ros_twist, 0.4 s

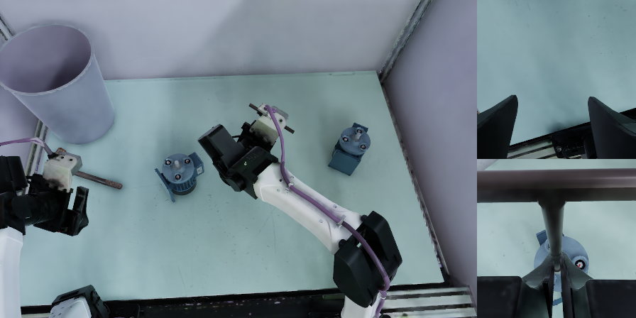R 403 -69 200, 83 -39 -41, -49 -86 -17, 7. L 199 355 175, 48 -12 -87, -25 -97 0, 70. Camera -41 -21 926, 47 0 -88, 4 -100 2

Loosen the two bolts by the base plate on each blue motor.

right_twist: {linear: {x: -0.001, y: -0.002, z: -0.030}, angular: {x: -0.08, y: 0.06, z: 0.00}}
right_gripper: {position: 0.000}
left_twist: {linear: {x: 0.000, y: 0.000, z: 0.000}, angular: {x: 0.00, y: 0.00, z: 0.00}}
left_gripper: {position: 0.070}
